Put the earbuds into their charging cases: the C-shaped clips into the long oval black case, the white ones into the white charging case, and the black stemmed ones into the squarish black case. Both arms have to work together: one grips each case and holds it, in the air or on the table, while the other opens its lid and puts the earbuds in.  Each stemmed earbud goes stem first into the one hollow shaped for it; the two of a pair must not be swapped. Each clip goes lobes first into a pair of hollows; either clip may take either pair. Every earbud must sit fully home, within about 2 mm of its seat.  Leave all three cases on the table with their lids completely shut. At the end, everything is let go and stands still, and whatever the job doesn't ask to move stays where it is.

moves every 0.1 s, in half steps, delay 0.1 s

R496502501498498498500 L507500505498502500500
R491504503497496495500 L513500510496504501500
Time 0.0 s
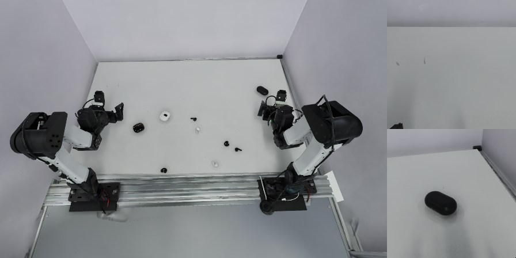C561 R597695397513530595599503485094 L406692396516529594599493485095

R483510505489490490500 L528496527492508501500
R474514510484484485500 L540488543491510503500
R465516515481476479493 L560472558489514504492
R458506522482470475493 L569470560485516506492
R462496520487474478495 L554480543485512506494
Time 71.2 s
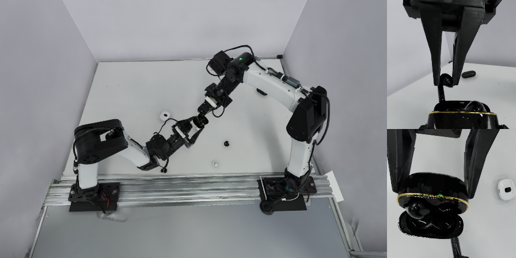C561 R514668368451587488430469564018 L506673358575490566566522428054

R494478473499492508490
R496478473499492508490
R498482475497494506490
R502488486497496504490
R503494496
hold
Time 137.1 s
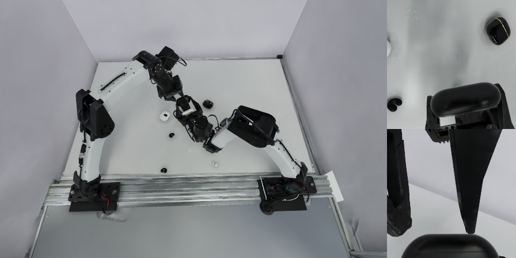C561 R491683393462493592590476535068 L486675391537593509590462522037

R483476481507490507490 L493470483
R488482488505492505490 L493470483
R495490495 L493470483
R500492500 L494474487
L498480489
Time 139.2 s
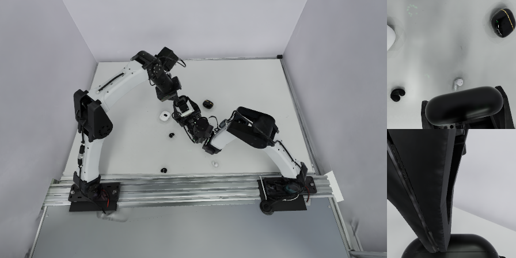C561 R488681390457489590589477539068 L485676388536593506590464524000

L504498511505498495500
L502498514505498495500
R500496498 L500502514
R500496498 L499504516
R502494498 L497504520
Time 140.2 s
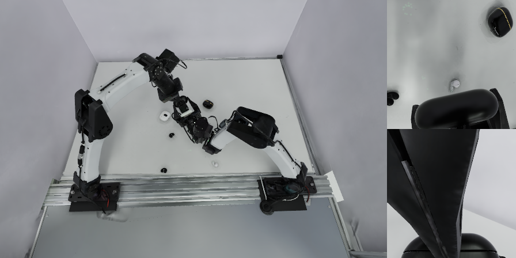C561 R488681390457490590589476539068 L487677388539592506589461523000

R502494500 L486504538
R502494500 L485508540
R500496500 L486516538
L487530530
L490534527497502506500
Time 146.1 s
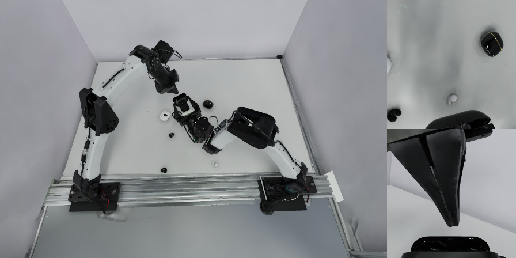C561 R488679390458487590590478539068 L483675399541591508588459523000

R500510500 L493508503
R500508502 L497506506
R500506502 L497506508
L499504508
L497502508
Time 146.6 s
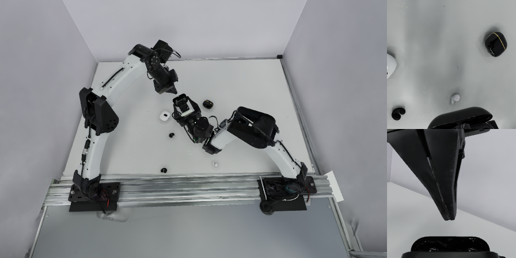C561 R488680390458489590589477539068 L482676399539592507589460523000

L497498506
L497498504
hold
hold
L501492492502500500514
L502484486502502498505
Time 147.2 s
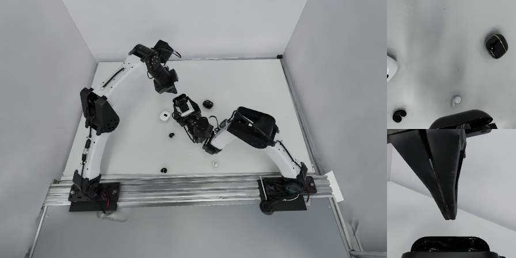C561 R488680390458489590589477539068 L482676399539592508589461523001

L497464467504504499506
L494444450505504497500
L487412427511508494507
L482382412516508490505
L481386404518510491506
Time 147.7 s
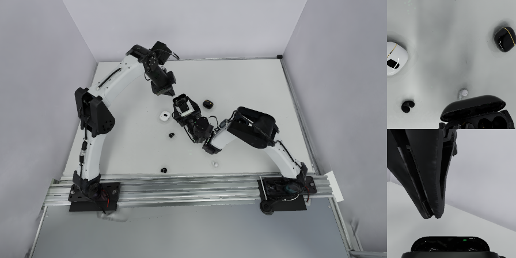C561 R488680390458489590589477539068 L478671392537593507590463522007

L482402410516510490500
L482434422511510494500
L484466423507510497500
L487486415506512501500
L490492421506512501500
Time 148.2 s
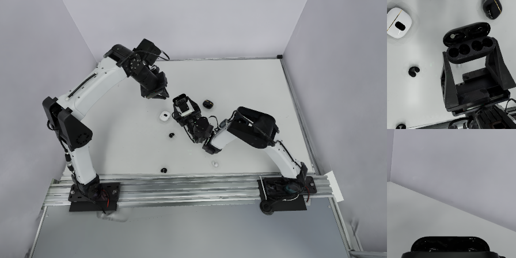C561 R488680390458489590589477539068 L474659376539592509590460515011

L496496422506516499506
L500506427506516501506
L500520427504516503500
L498530425503516505500
L496534422503518505500
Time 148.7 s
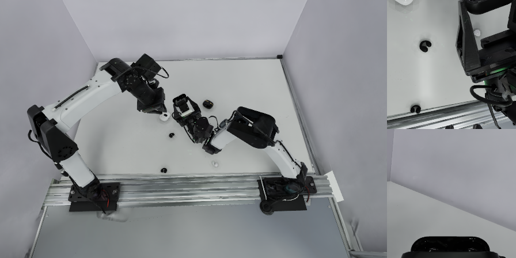C561 R488681390458489590589477539068 L473663360536593504593464506016

L494534426503518505500
L489536427503518505505
L487538429503518505505
L483542428503518507500
L479544430503518507500
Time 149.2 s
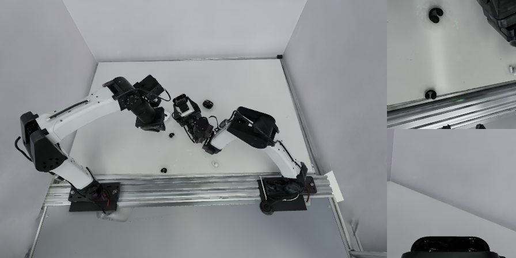C561 R488681390458489590589477539068 L469672345529596498596471496021

L477544431503518507500
L472546433503518507500
L478552438501520508507
L483560441500520512507
L489554456500516510505
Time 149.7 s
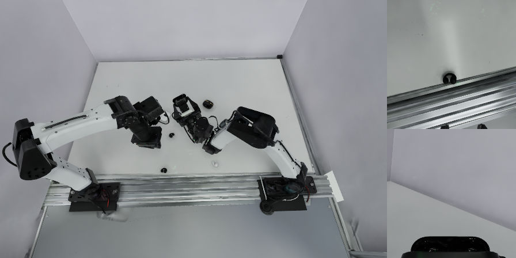C561 R488681390458489590589477539068 L465681332521598493596478484028

L499562465498516514506
L508566475495514515506
L513570480495514517500
L511570483495510517505
L510556485495508515505
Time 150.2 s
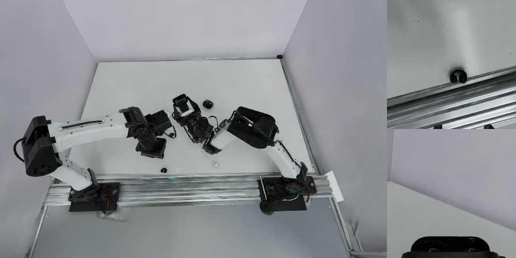C561 R488681390458489590589477539068 L466692327510599488596487476035

L508544489498506512500
L506538491498506510500
L507528493499504508500
L509520495499504504500
L509518495499504504500
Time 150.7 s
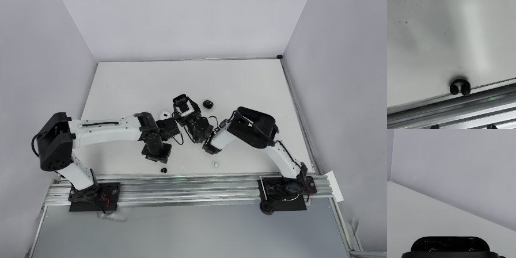C561 R488681390458489590589477539068 L468699326503599486596493473038

L511516496499504504500
L513516496
L511514496499504504500
L507508497
L505502497
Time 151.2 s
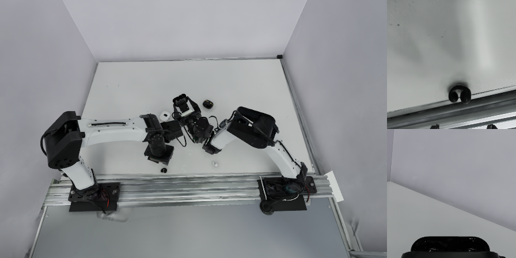C561 R488680390458489590589477539068 L469702326501599485596495472038

L503500496
L501500496
L501500496
hold
hold
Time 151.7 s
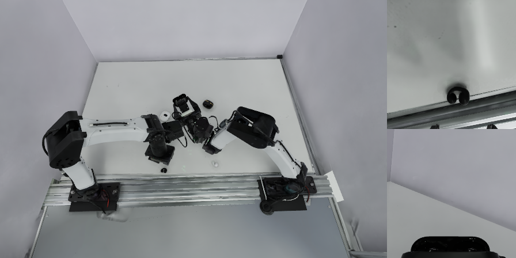C561 R488680390458489590589477539068 L469702326500599485596495471038

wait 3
L500506498
L498512498
L497528493
L495542491500496502500
L492554489
L490556488
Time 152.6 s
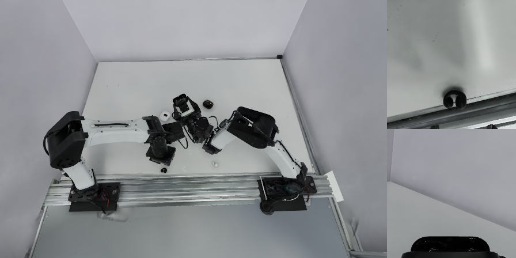C561 R488680390458489590589477539068 L470705325500599485595495470038

L491548491
L493536493
L493532495
L493530495
L491532492
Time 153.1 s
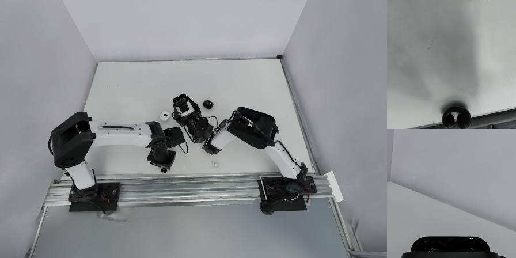C561 R488680390458489590589477539068 L470710324501599486595495470038

L489532492
L489530492
L489526492
L489522494499494504500
L487518494499496504500
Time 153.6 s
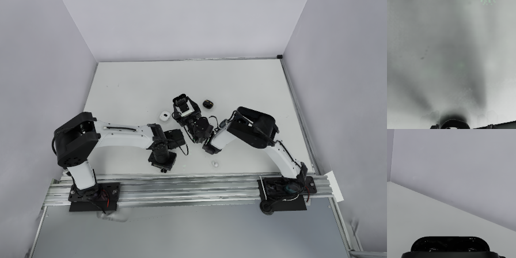C561 R488680390458489590589477539068 L470713324501599486595495470038

L487514494499496504500
L485514494499496504500
L483514493499496504500
L483514493497496504500
L487510494497496504500
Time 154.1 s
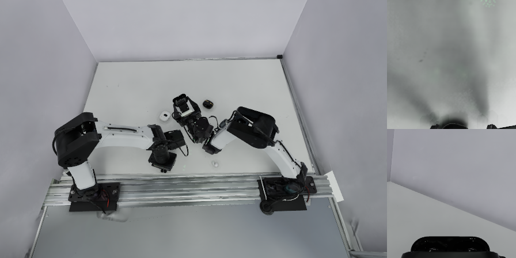C561 R488680390458489590589477539068 L469715323500599486595496471038

L496504497
hold
hold
hold
hold
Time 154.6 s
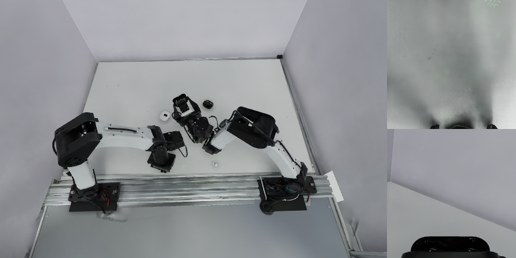C561 R488680390458489590589477539068 L469715323500599486596496472038

hold
L498500498500500500482
L498500498500500500482
L498500498500500500488
L500498500500500500495
L500498500500500500495
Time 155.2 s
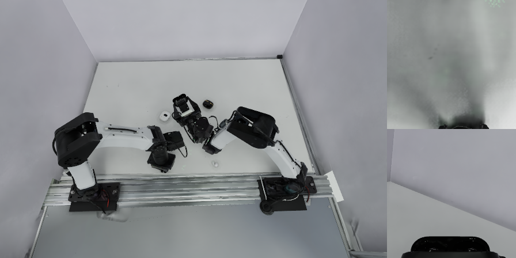C561 R488680390458489590589477539068 L468715323500599486596496472026

L500498500500500500495
L500494500500500500505
L500488500
L497470504502498498500
L495452507
L488420512507494493500
L483390516512492486500
L479370529520486479500
L471364540524478476500
L474376559527470480500
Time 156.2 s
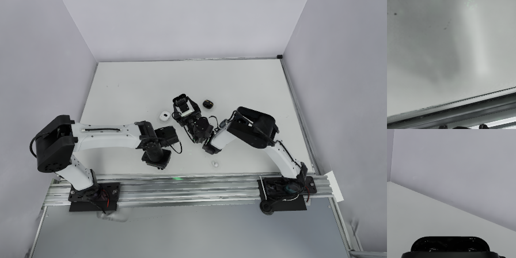C561 R488680390458489590589477539068 L466699325510599492596489476026

L483386570527466486500
L502394589526464490500
L519394606526462492500
L521394619527458494500
L519400623525458496500
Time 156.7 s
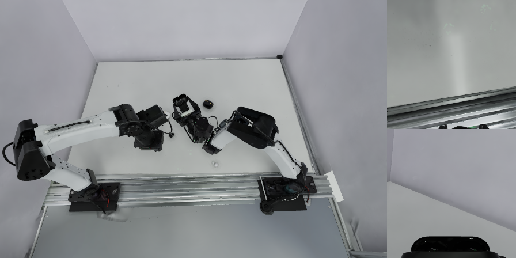C561 R488680390458489590589477539068 L467679339519598510598481495026

L507406623524456500500
L499406621524454500500
L489402622525452498500
L482402623525452498500
L481422617522456500500
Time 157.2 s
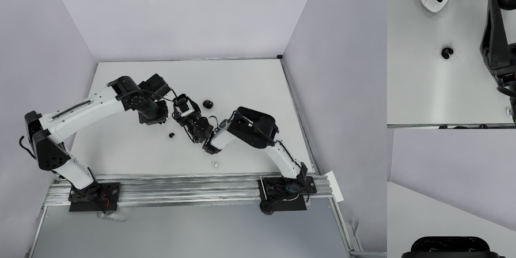C561 R488680390458489590589477539068 L471663361518595527596477518026

L485440609520460503500
L487464583515470505500
L495486580511474506500
L501500583509476508500
L507500584509480506500
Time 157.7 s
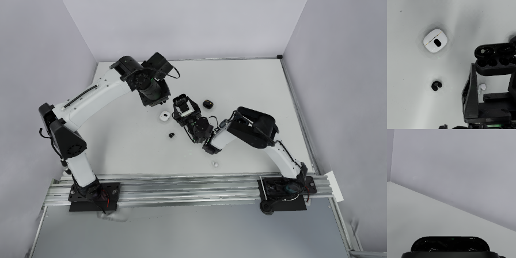C561 R488680390458489590589477539068 L472658377511593535591476533026

L511518583507482507500
L508530576505484509500
L510530575507484507500
L505516558507488505500
L501516547507488505500
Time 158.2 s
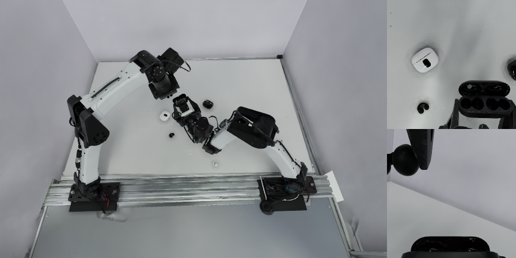C561 R488680390458489590589477539068 L476667390504594535589481541026

L500508540508490503500
L502508541510490504500
L500514540508490503500
L495506534508492503500
L497500530510492502500
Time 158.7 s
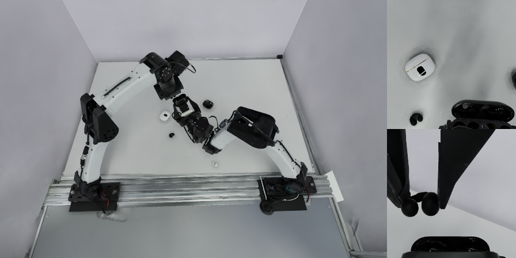C561 R488680390458489590589477539068 L478673393500594533589484543026

L500492526510494500500
L502492525512494500500
L506496523510496500500
L508498524512496500500
L509498518510496500500
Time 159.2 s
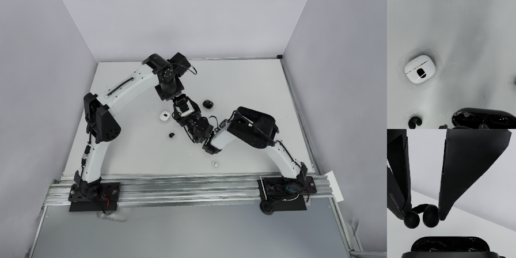C561 R488680390458489590589477539068 L478675393499594533588485545026

L510498516510498500500
L506496515510498500500
L502496514510498500500
L502496514510498502500
L502490514510498500500
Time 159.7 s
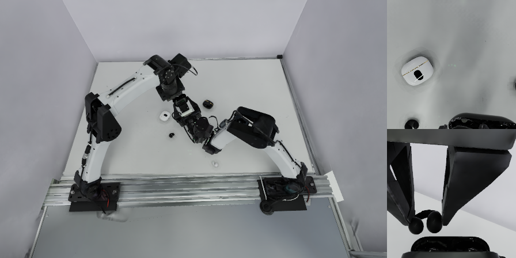C561 R488680390458489590589477539068 L478677394499594533588485546026

L502482514510498500500
L502484514510498500500
L500484512508498499500
L502486511506500499500
L503486507
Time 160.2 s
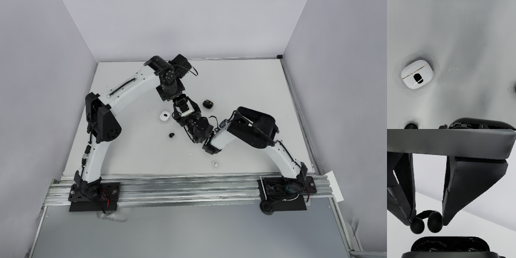C561 R488680390458489590589477539068 L478676395498593536587484546026

L503488505
L502492502
hold
hold
hold
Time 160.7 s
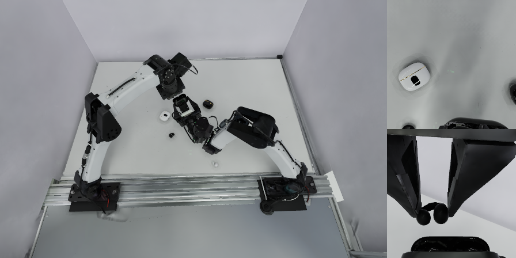C561 R488680390458489590589477539068 L479675396499593538587483546026

L500504500499494506500
L502508500498488512500
L501514496498490512500
L496528485494492513500
L488534474490494513500
L490532476492494509500
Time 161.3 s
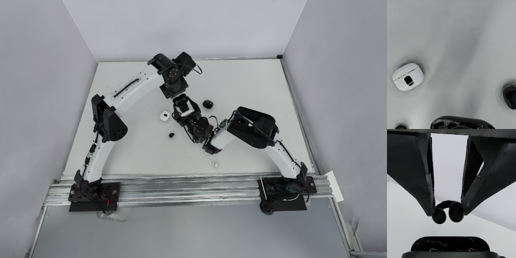C561 R488680390458489590589477539068 L482674397496592540586483548026

L494534477493496507500
L496534475493496507500
L499516484
L502504488
L498506489
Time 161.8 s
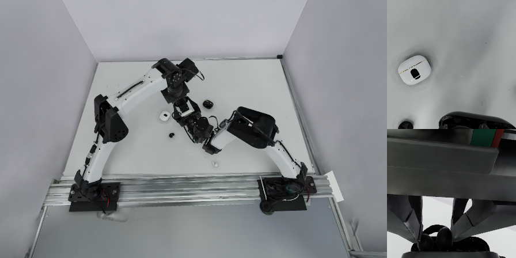C561 R488680390458489590589477539068 L482679393493593537586487549026

L496504489
L496506489
L498498488
R500496498 L503496484
R500494498 L501496484
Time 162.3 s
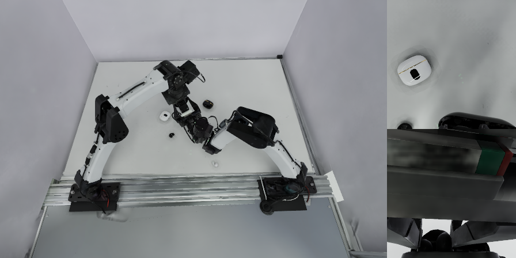C561 R488681390458489590589476539068 L482680393491592537586488550026

R502494498 L501496482
R502494500 L501498484
R502494500 L501498484
R502496500 L501498484
R502496500 L501498484
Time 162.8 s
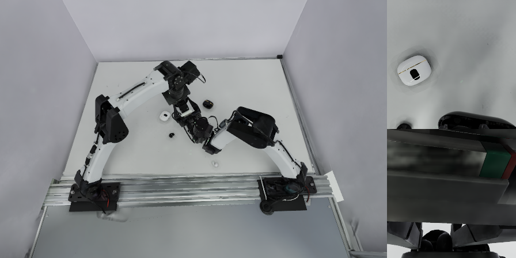C561 R488681390458489590589476539068 L482680393491592538585487551026

R502496500 L501498484
R500496498 L500498486
L499500492
L499500496
hold
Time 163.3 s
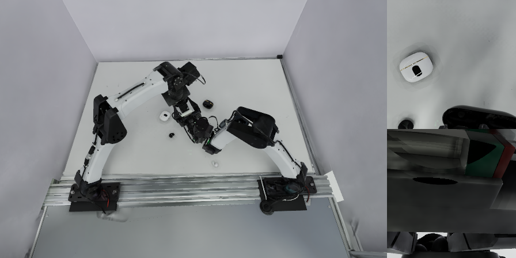C561 R488681390458489590589477539068 L482679391491592538585487550026

hold
hold
L500500498498500500514
L500500500498500500508
L500500500500500500505
hold
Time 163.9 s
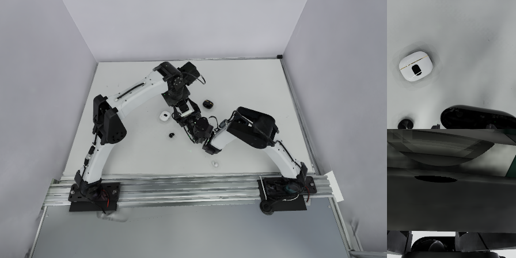C561 R488681390457489590589477539068 L482679391491592537585488550034

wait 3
L497498504
L495496507
R495498493 L493488507
R490496486500496502490 L495480507
R479494466500492502490 L496466499502500498500
R468492446499486504490 L496454497503498496500
R457490424499480504490 L489456492499494494500
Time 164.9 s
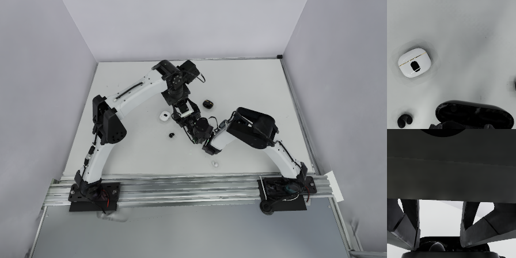C561 R486680387455488589588478541068 L483676391494593537585485550034

R455488414499478506490 L486454488498492489500
R462482423499480506490 L484460487498492488500
R466476424499480508490 L480456485497488481500
R466472422498478510490 L474458484496486477500
R468474422496478510490 L474466488494484475500
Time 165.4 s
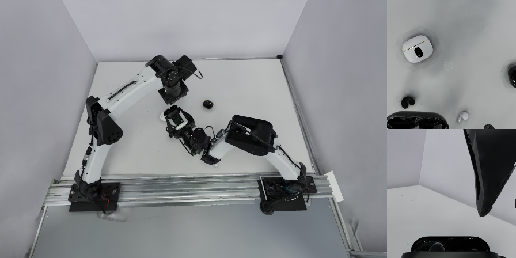C561 R479680372445488583583479552068 L482670385501595532582481554034

R465476415496476510490 L477480490494484473500
R468480412497476508490 L483490491492484472500
R471480416497478508490 L487500492492484474500
R473480413497476508490 L493518495490484476500
R474480411497476508490 L493536495485484477500
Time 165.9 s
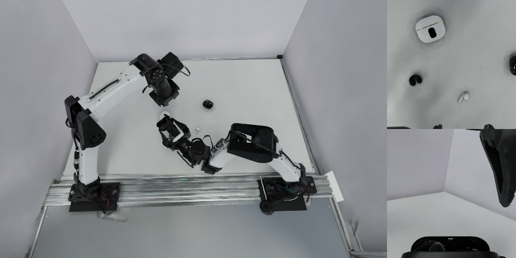C561 R472677356434486574575483564068 L477668380513596524574475563034

R478480420497478508490 L494544497485484481500
R483482430497480508490 L494558497482484485505
R487484439497482506490 L496568497482486489505
R490484448497484506490 L493578493479486491500
R493486456497488504490 L489582490479484493500
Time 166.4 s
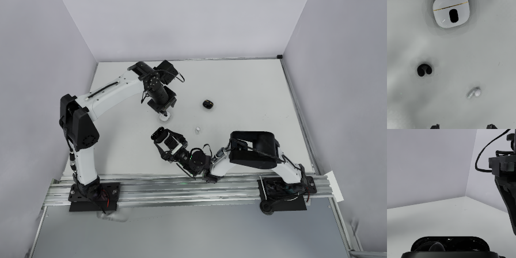C561 R469676343427485566568486572068 L475680375517598510567481572038

R494484465497490504490 L488582488479484493500
R496488473497492504490 L488576488479486495500
R497490481498494502490 L493558495485488495500
R498492488 L492550497488490496500
R498492489 L490550496488490498500
